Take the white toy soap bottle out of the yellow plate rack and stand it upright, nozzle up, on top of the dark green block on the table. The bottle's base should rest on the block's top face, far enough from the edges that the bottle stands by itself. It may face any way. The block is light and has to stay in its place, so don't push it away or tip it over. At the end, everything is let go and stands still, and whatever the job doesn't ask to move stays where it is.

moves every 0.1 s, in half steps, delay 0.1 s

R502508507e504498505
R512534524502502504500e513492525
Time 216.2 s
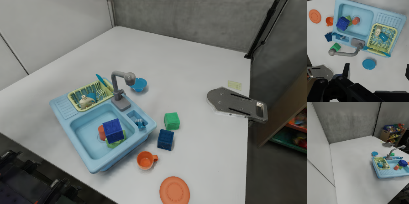C546 R419506344530595500421525557088e383439224

R525572550501502508500e530486553
R541622572502506514500e550480589
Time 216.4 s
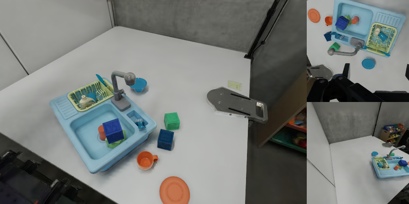C546 R420508347529596502421523556088e384438226

R554674587501510518500e570480622
R561718590500512523500e583488650
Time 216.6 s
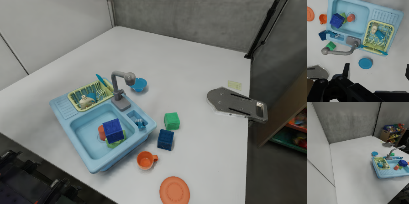C546 R423518353525597502421519558088e388437233

R562754583499516524500e596500670
R544690554498512516500e572506629
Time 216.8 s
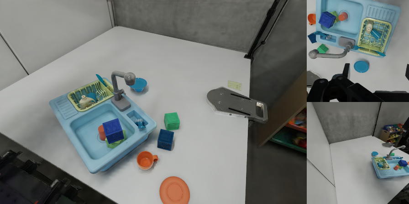C546 R426530358520598503421515559088e392436241

R539700541498514516500e574520633
R532712527501516516500e574534633
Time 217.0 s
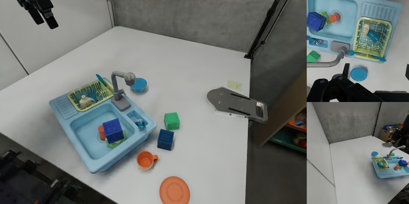C546 R430548362515599501422511562088e399437252

R528738509501520516500e581550641
R521756486501520516500e583564645
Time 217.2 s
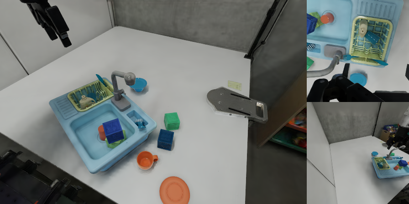C546 R433567365509600502425506566088e406440264

R516748469499520514500e580574638
R512714459497520513500e571574618
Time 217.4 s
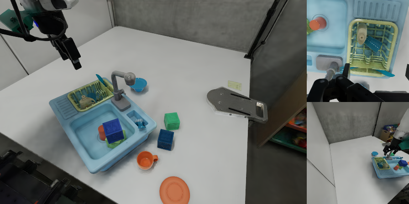C546 R434586363505600501428503569088e411445275

R507666458498516509500e554566590
R504606468499512504500e536546555
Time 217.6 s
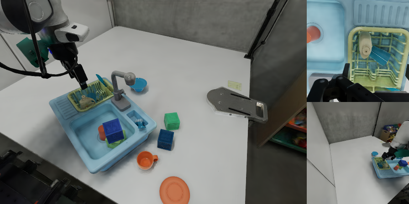C546 R435602360501600500431501572088e416450283

R503552480499508502500e518522526
R503516490
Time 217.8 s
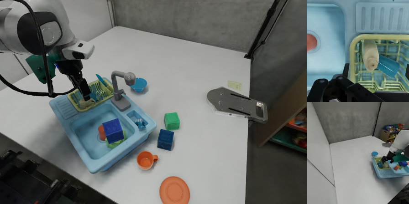C546 R435608359500600500432500573088e418453287

R505496494
R505490496
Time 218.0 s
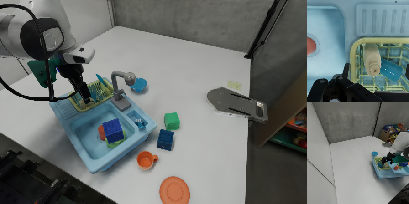C546 R434609358500600500433500574088e419454288

R506492495
R505492494
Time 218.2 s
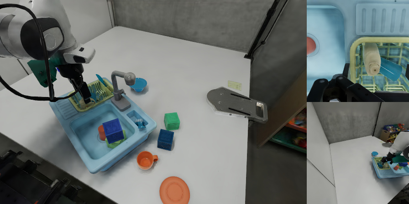C546 R435609358500600500433500574088e419454288

R505492494
R505492494
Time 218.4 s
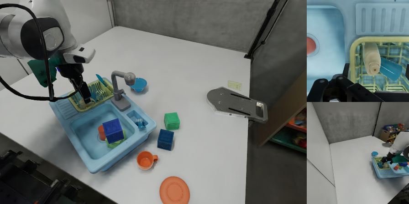C546 R435609358500600500433500574088e419454288

R503494492
R502496491
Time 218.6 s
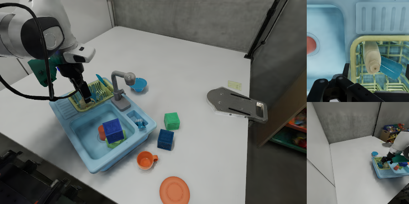C546 R435609359501600500433500575088e419454287

R499498492
R497498490
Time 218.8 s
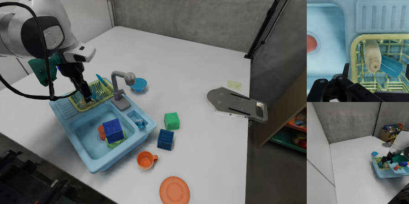C546 R436608359501600500434500575088e419454287

R496500492
R498500493
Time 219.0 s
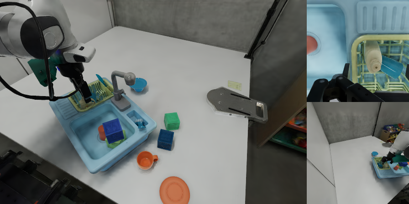C546 R435608358501600500434500575088e419454287

R498500496
hold
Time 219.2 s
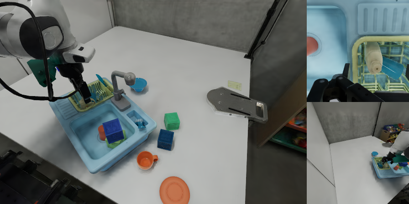C546 R435608357501600500433501575088e419454287

hold
hold
R500500500500500500460
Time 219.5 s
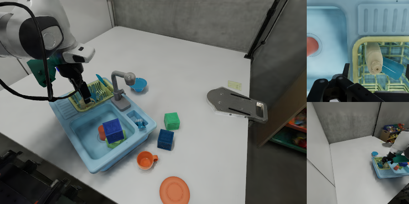C546 R435608357501600500433501575088e419454287

R500498500500500500460
R500500500500500500460
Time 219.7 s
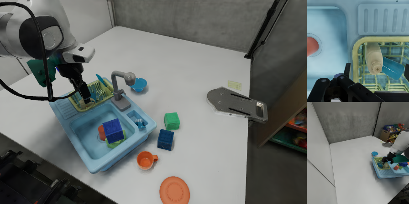C546 R435608357501600500433501575074e419454287

R500500500500500500460
R500500500500500500460
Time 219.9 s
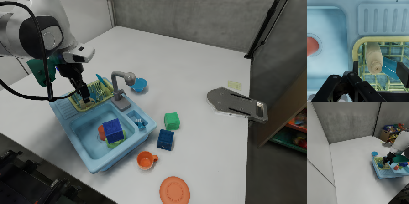C546 R435608357501600500433501575054e419453287

R500500500500500500460
R500500500500500500460
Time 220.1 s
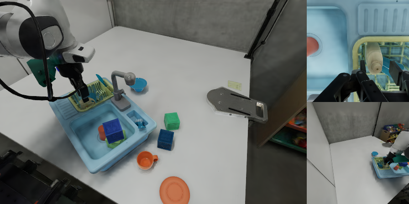C546 R435608357501600500433501575033e419453287

R500500500500500500467
R500500500500500500478
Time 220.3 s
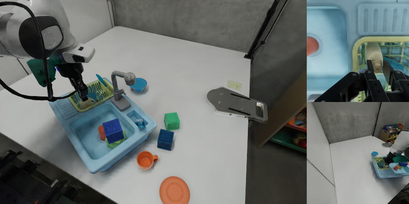C546 R435608357501600500433501575015e419453287

R499500502500500500485
R500492503500500500486
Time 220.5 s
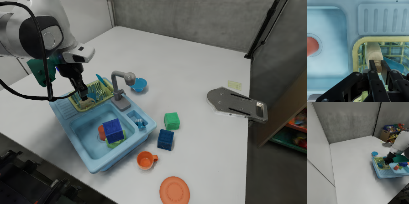C546 R435608357501600500433501575015e419453287

R502484504500500500486
R504466505
R507448508
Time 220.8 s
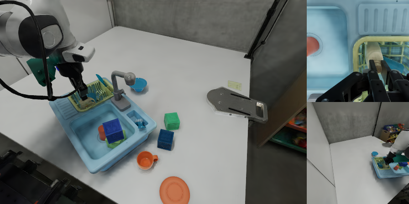C546 R436607357501600500433501575015e418453286

R504424508
R501406506
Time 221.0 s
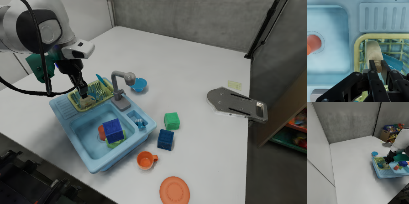C546 R437603358502600499434502575015e417451283

R496378505
R493358502
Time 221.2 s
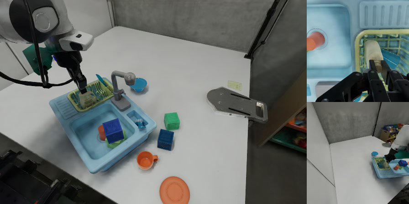C546 R437595358502600499434502576015e415447278

R509350507
R527350514503496502490
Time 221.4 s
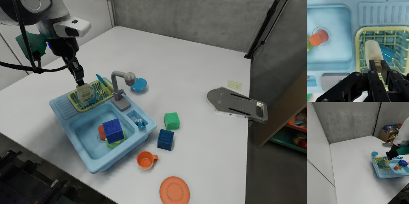C546 R437588358502600499435503576015e413445274

R553360526502496504490
R569372538504496505490
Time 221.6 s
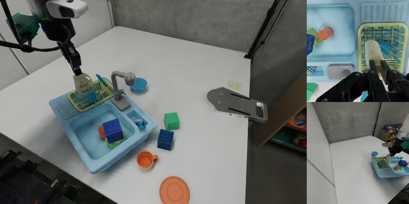C546 R441573358503600499435503576015e409441266

R580384550504496505490
R588392556502496507490
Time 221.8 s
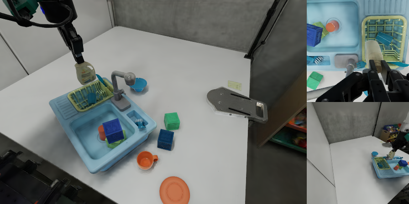C546 R447563360504600499435503576015e408440263

R592398561502496507490
R595400566504494508490
